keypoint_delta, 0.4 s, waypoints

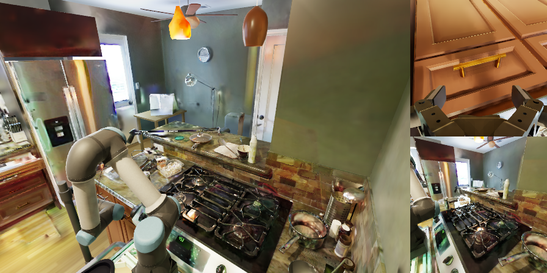R -543 915 940, 13 76 63, -78 -32 54, 85. Camera 1070, 0 39 92, 100 0 0

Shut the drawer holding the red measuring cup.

R498498499502502498495498503
